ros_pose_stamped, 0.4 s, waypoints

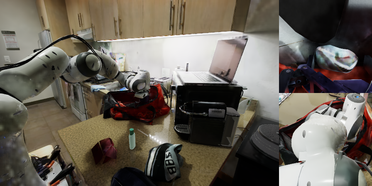R 762 184 19, 6 9 -99, 89 -46 1, 88. Camera 93 -515 530, 63 70 -33, 74 -67 -2
pose: {position: {x: 0.7620, y: 0.1845, z: 0.0195}, orientation: {x: -0.853, y: -0.518, z: -0.051, w: 0.025}}
gripper: {position: 0.0883}

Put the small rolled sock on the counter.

pose: {position: {x: 0.7602, y: 0.1843, z: 0.0203}, orientation: {x: -0.854, y: -0.518, z: -0.048, w: 0.025}}
gripper: {position: 0.0846}
